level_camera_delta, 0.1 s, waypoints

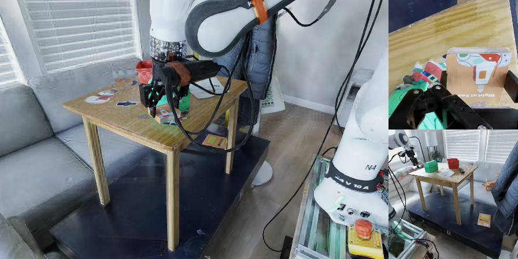R -83 301 594, -12 98 16, -80 0 -59, 70. Camera 361, 0 52 85, 100 -1 0

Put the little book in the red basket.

R483426569499491499460
